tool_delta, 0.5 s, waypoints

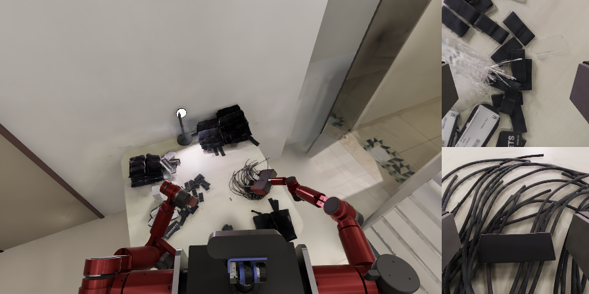R 145 1196 680, -65 67 37, 50 1 86, 78. L -201 1102 537, 19 94 29, 83 0 -55, 78. Camera 1232, -2 78 62, 100 3 0

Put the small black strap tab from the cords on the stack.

R492501511500499498501 L500500500500500500499
